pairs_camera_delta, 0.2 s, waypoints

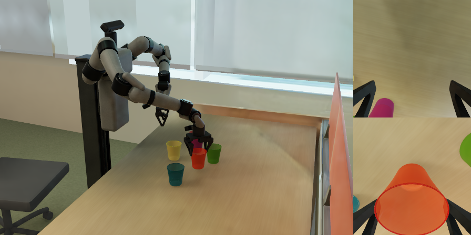R 101 162 1797, 1 94 34, 91 -15 39, 76. L -72 20 2083, 0 94 34, 8 -34 94, 89. Camera 863, 0 -94 -34

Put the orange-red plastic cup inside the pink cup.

R: position x=+0 y=-89 z=+55 rotation rx=-0.4 ry=-1.1 rz=-0.1 grip=-11 | L: position x=+1 y=+0 z=+1 rotation rx=+0.2 ry=+0.0 rz=+0.0 grip=+1
